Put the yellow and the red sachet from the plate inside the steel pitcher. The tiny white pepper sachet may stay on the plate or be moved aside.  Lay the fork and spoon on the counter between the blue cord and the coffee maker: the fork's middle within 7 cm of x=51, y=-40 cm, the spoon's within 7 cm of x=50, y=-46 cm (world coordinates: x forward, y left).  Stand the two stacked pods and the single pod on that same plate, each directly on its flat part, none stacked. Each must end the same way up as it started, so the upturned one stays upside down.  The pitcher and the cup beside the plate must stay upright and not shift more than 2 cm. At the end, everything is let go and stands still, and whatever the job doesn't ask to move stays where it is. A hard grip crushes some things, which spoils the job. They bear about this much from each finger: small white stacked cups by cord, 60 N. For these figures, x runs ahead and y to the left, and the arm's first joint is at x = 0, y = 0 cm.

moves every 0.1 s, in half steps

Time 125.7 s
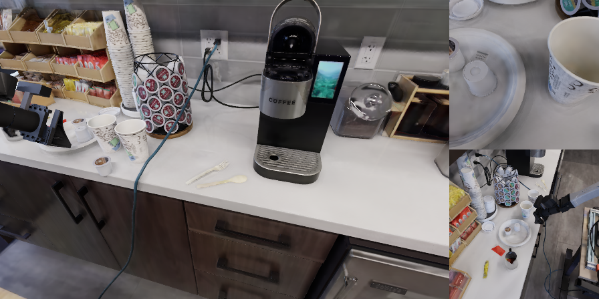C536 R377598388529567568592499462055

R567470433504514498500
R567474431502512500500
R565478431502508498500
R561480431
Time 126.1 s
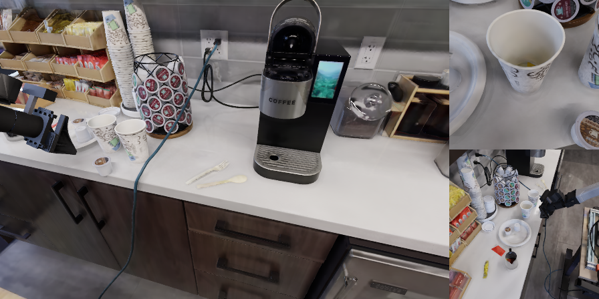C536 R388596377534568565589499454055

R555482435502500498500
R539482455
R529482463504496498500
R523486462504494498500
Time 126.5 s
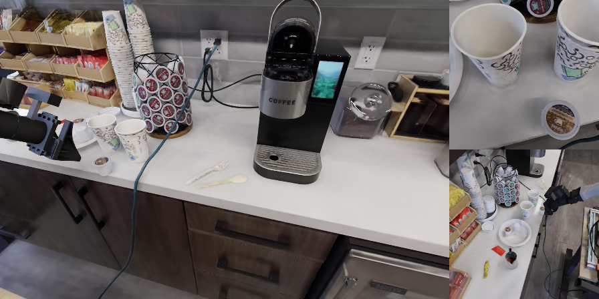C536 R395596370534569564588500453055

R523486460504496496500
R525484464504496496500
R516482476506496496500
R514482480506496496500
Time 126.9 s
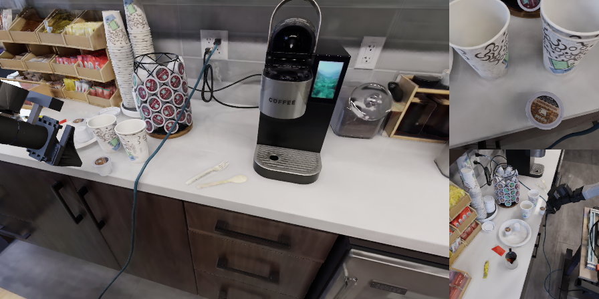C536 R398596366534569564588500453055

R512484480506496496500
R514484478506498496500
R516482478506498496500
R516482480506498494500
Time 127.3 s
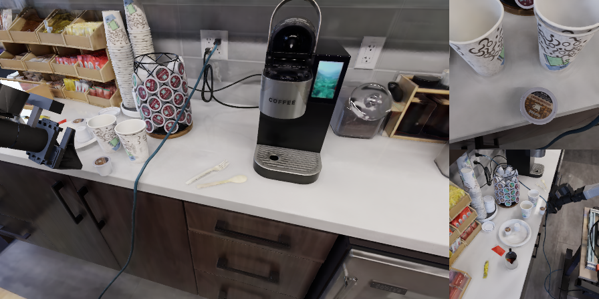C536 R399597364533569564589501454055

R514482482506498494500
R510484486504498494500
R508484488504498496500
R506482490504500496500
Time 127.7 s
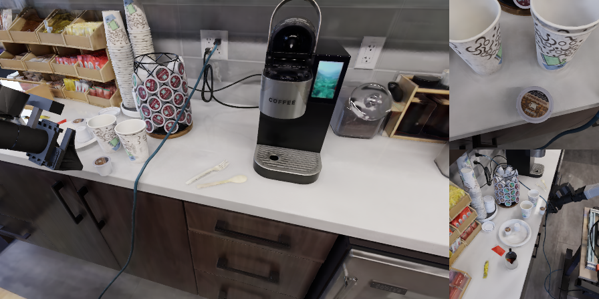C536 R400597363533569565589500454055

R506482490506500496500
R506482492506500496500
R506482490504500496500
R506486494
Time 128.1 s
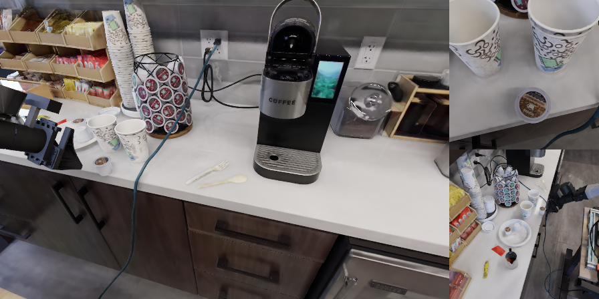C536 R400595362534567566589500454055

R504492496
hold
hold
hold
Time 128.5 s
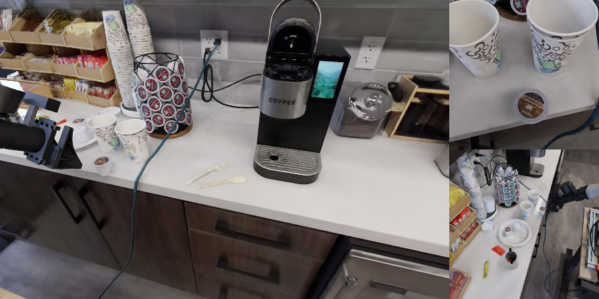C536 R401594362534567566589500454055

hold
hold
R510506516502500500518
R519512532504500498518
R531518553504502498508
